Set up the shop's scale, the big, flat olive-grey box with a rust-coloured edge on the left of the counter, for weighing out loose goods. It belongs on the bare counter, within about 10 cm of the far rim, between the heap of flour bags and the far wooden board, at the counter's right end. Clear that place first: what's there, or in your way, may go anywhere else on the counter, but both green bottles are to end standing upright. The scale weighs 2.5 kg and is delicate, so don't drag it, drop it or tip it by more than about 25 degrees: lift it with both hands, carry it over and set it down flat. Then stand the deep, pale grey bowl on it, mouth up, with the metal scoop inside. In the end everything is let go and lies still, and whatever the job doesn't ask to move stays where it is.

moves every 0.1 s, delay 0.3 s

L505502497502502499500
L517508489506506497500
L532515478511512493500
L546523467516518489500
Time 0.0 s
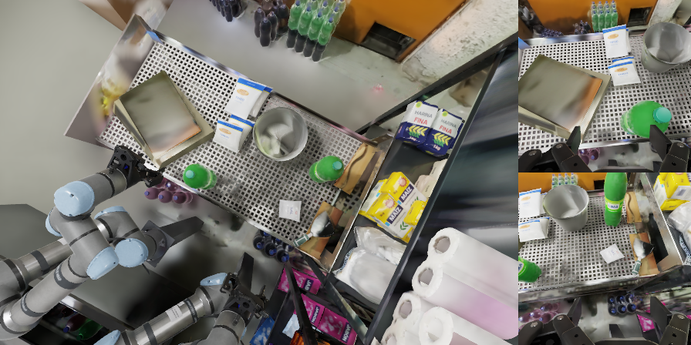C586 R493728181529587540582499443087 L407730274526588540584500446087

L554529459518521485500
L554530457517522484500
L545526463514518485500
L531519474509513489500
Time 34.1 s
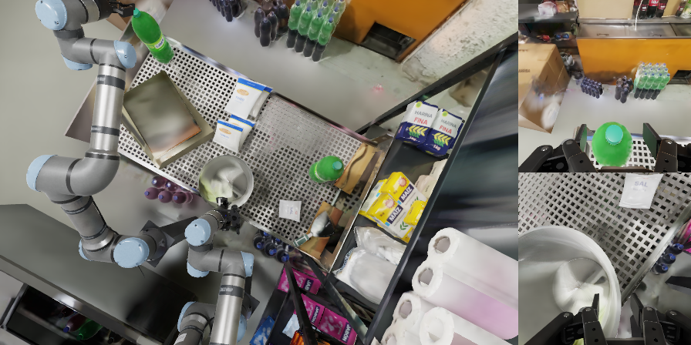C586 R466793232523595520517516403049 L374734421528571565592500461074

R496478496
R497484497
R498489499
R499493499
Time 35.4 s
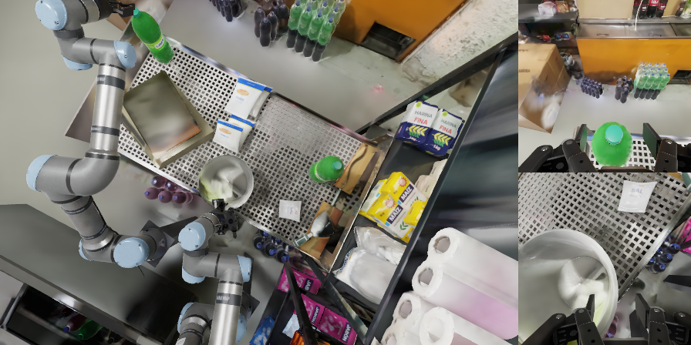C586 R464784230523595520517516403056 L374734421528571565592500461074

R503501500
R510502500500499500500
R521504499499498500500
R535507498498496500500
R549510495498494499500
R562512492497493499500
R573514487497491498500
R582516482496490498500
R589517476496489498500
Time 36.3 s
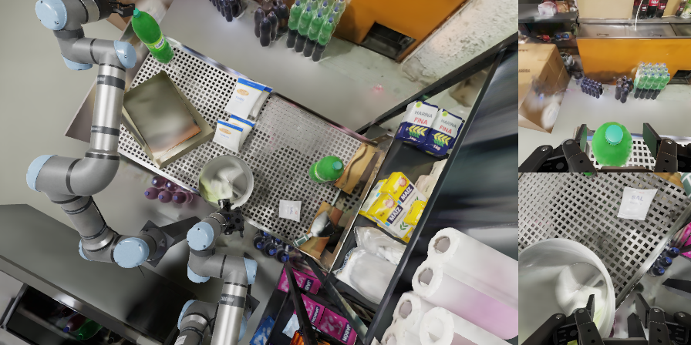C586 R472786230523595520520515403056 L374734421528571565592500461074

R593518470496488497500
R595518463497488497500
R595519457497488496500
R592518452497487495500
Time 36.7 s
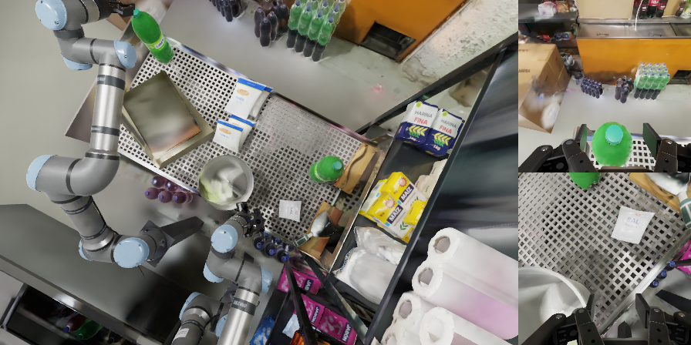C586 R491789226523596519528512405056 L374734421528571565592500461074

R587518448497487495500
R581517446497488495500
R573515445497489495500
R565514446497490495500
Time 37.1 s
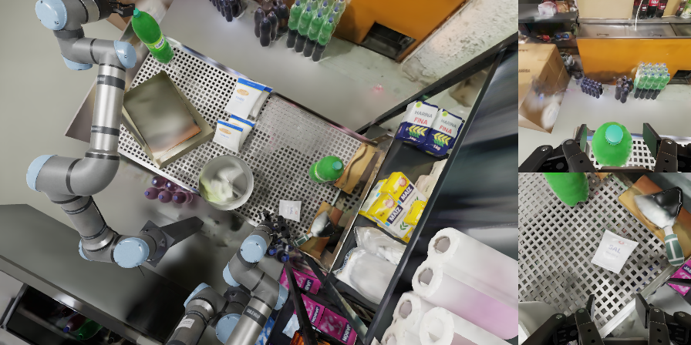C586 R514793217524595519538508408056 L374734421528571565592500461074

R555512450497491495500
R546511455497492495500
R535509463497493496500
R525507473498495497500
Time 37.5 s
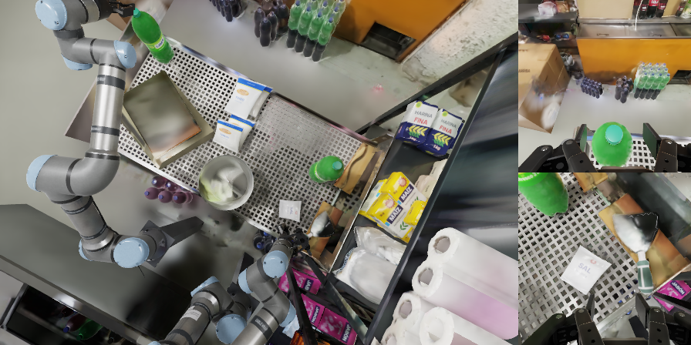C586 R533797204526595519547504412056 L374734421528571565592500461074

R515504482499497498500
R508503490
R504502495
R502501497
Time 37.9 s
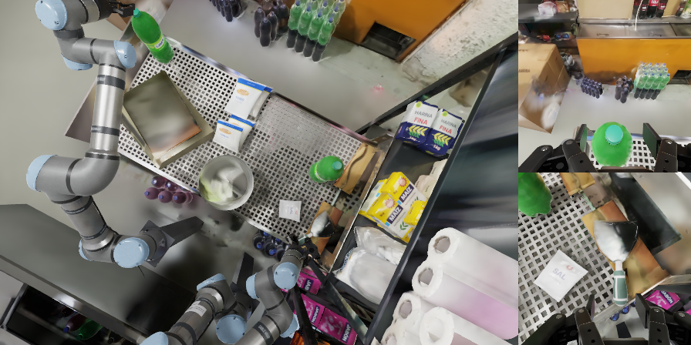C586 R542799195529594518552501414056 L374734421528571565592500461074

hold
hold
hold
hold
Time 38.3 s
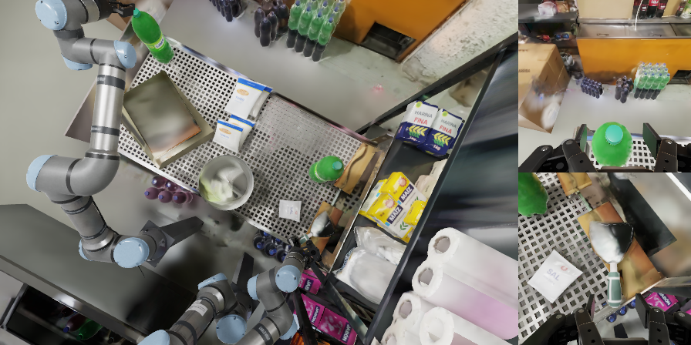C586 R544799193529594518552500415056 L374734421528571565592500461074

hold
R501506501
R502512501
R503518501
R504522501
R505524501
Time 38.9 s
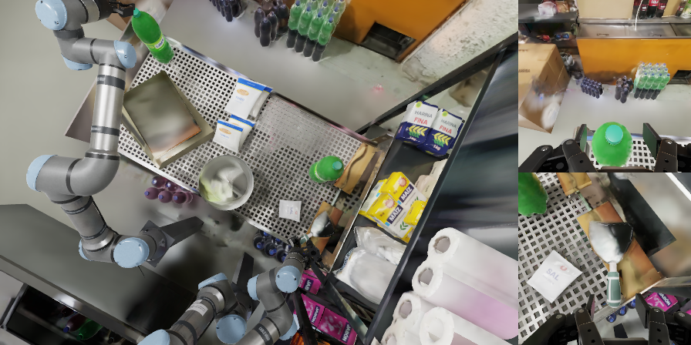C586 R544800193529594518553500415056 L374734421528571565592500461074

R505523501
R505523501
R505523501
R505524501500500499500
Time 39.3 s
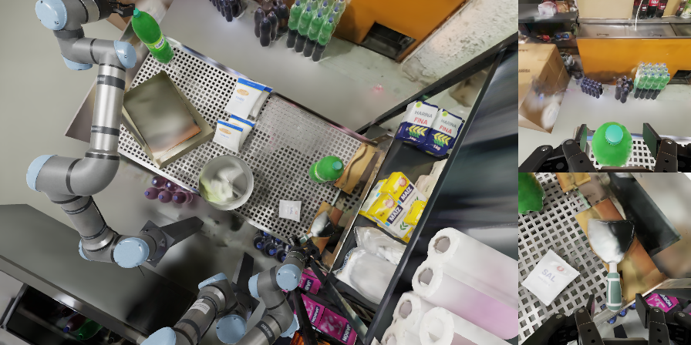C586 R545804193530594518553500415056 L374734421528571565592500461074

R505524501
R505525501
R504524501
R505524501500500500494
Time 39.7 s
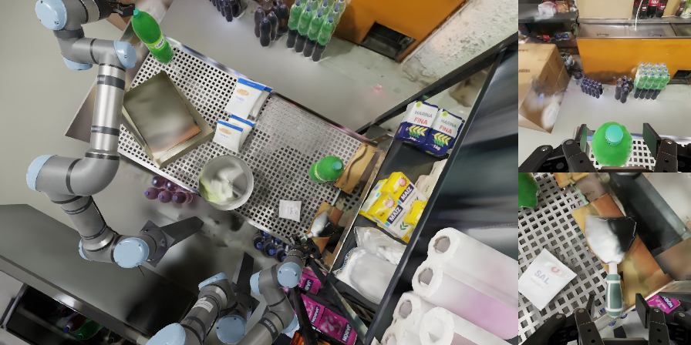C586 R546810193530594518553500415056 L374734421528571565592500461074

R505524501500500500494
R505524502500500500494
R505524503
R505524503
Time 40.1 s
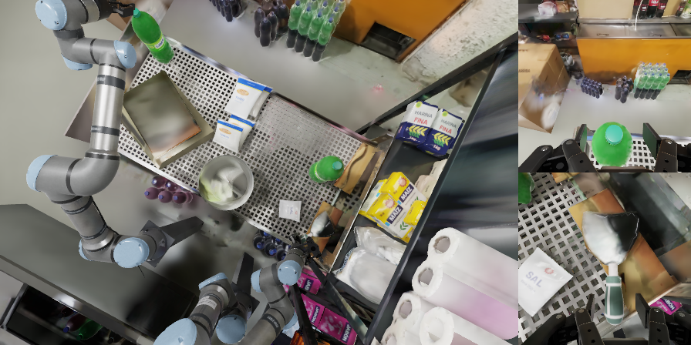C586 R547815194530593519553500415056 L374734421528571565592500461074

R505525503
R503519502
R502516502
R502512502
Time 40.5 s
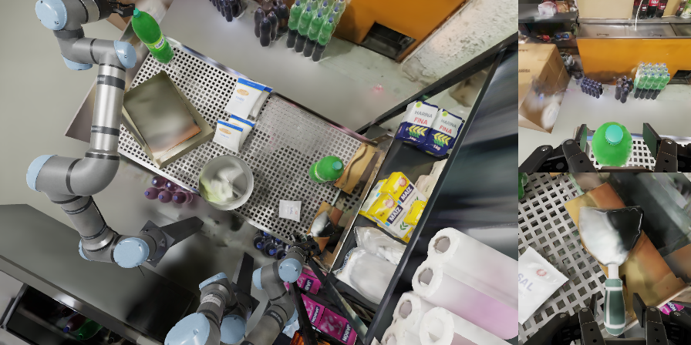C586 R549821194530593519553500415050 L374734421528571565592500461074

R501510502500500500460
R501509502500500500460
R501507501500500500460
R501505501
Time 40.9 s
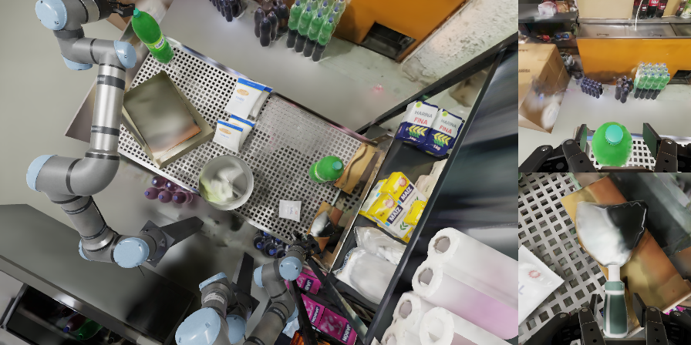C586 R549825195531593519553500415050 L374734421528571565592500461074

R500502500500501500463
R500501500500500500469
R499499500500501501469
R499498500500500501469
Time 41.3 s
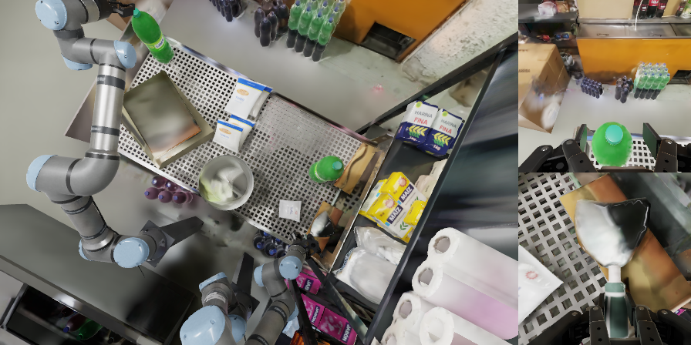C586 R550826195531593519553500415030 L374734421528571565592500461074

R499492500
R500486500
R501481500
R501477501
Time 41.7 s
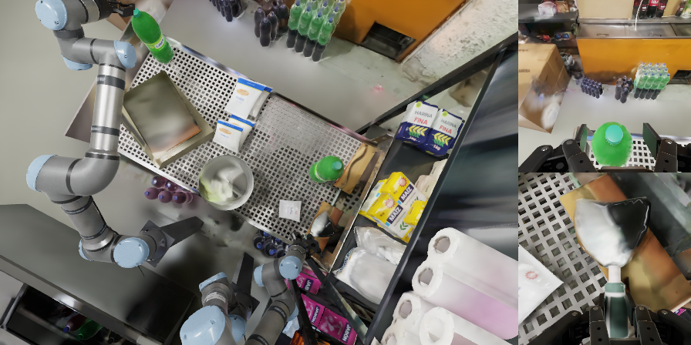C586 R550826195530593519553500415030 L374734421528571565592500461074

R501475501
R501474501
R501474501
R501474501
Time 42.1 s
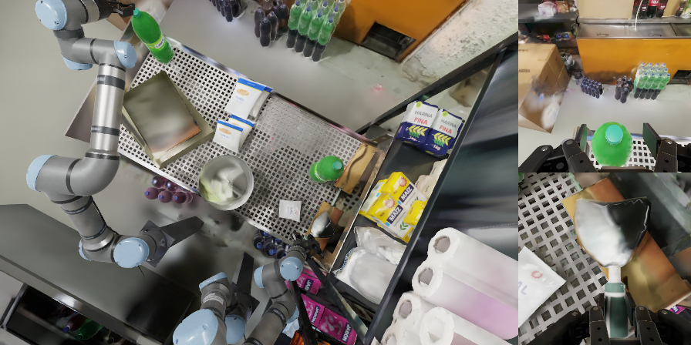C586 R549823195530594519553500415030 L374734421528571565592500461074

R501474501
R501473501
R501473501
R501473501
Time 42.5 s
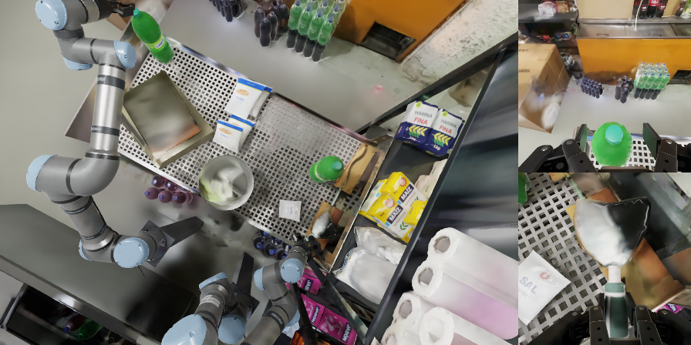C586 R549817195530594519553500415030 L374734421528571565592500461074

R501475500
R501476500
R501475500
R501475501
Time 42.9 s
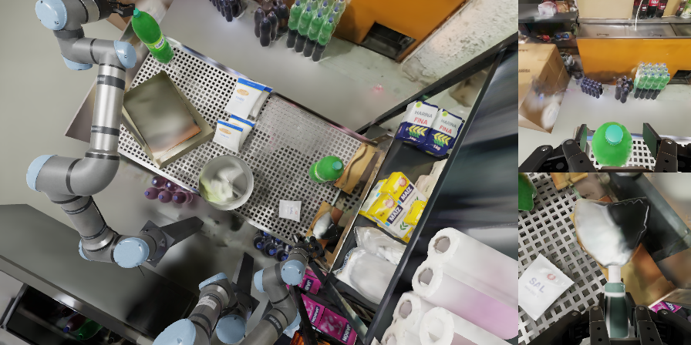C586 R549811195530594519553500415030 L374734421528571565592500461074

R501474501
R501474501
R501473501
R500475501
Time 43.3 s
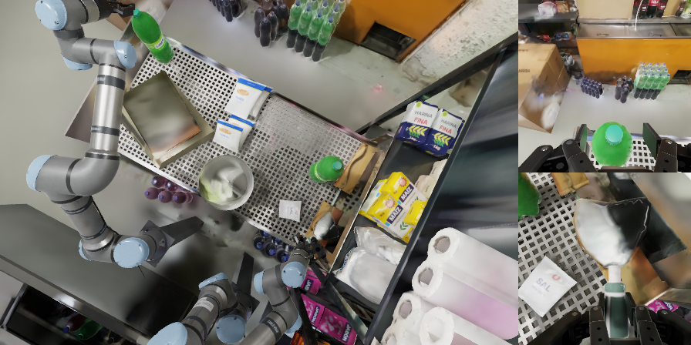C586 R549806195530594519553500415030 L374734421528571565592500461074

R500475500
R500475500
R500475500
R501474501
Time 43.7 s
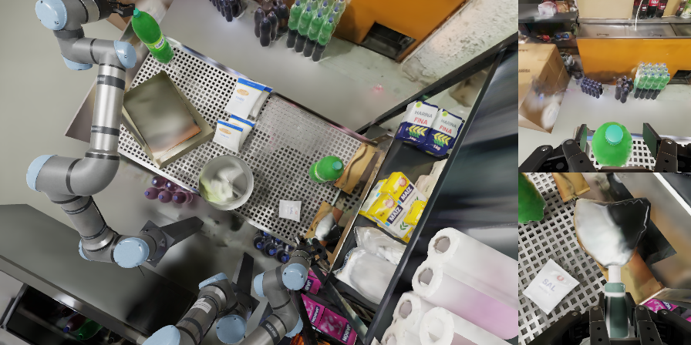C586 R550800195530594519553500415030 L374734421528571565592500461074

R501474501
R501473501
R501475501
R501475500
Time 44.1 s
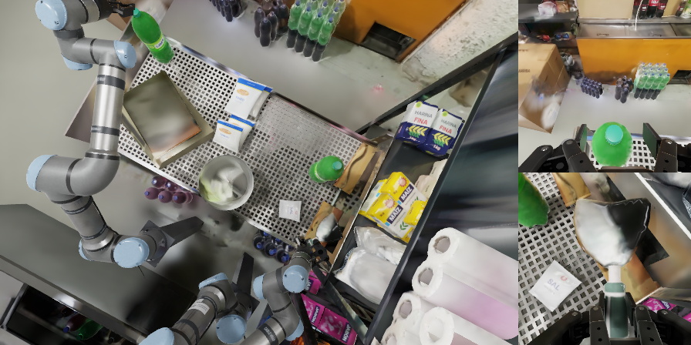C586 R549794195530594519553500415030 L374734421528571565592500461074

R500475500
R500474500
R500474500
R501473501
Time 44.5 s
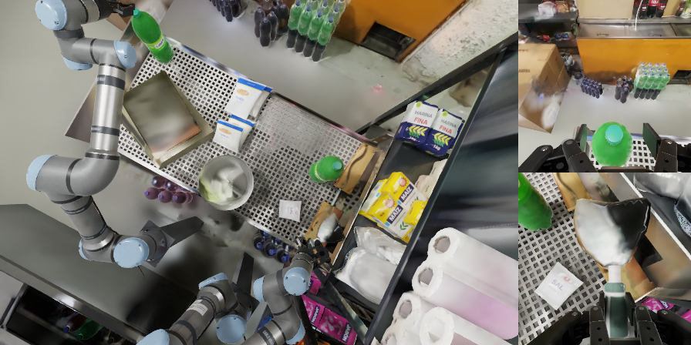C586 R550788195530594519553500415030 L374734421528571565592500461074

R501473501
R501475501
R500475501
R500475500
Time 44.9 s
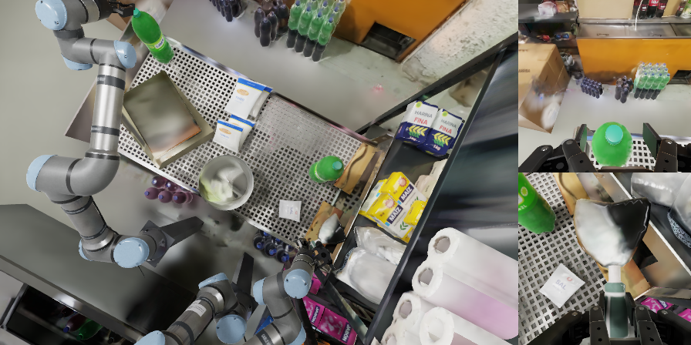C586 R549783195530594519553500415030 L374734421528571565592500461074

R500475500
R500474500
R500474500
R500473500
